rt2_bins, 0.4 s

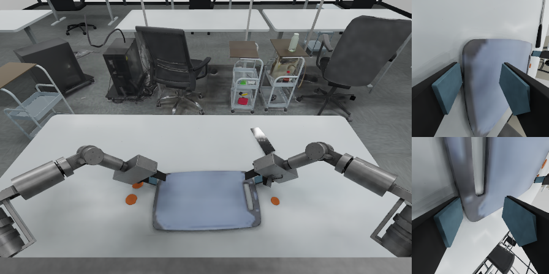R 494 -188 38, 13 64 -76, -5 77 64, 51. L 490 194 36, 13 -64 -76, -5 -77 64, 48. Base. Camera 71 0 729, 69 0 -73, 0 -100 0

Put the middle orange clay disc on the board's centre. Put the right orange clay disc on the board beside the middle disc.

0 128 121 132 128 128 128 92 128 135 132 128 127 127 98 128 128 128
